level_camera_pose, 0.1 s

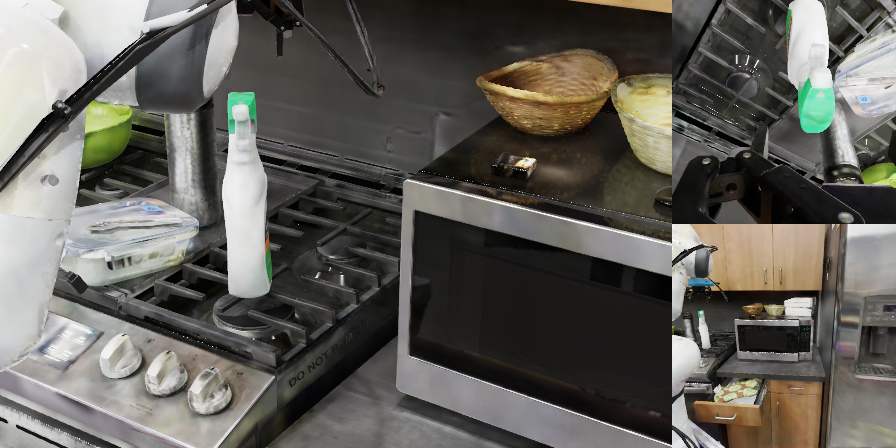R -114 335 1240, -2 93 38, -100 0 -6, 89. Camera 768, 0 41 91, 100 0 0
R472584560498593538400500494089

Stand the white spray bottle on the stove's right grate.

R472584561497593538400500494089
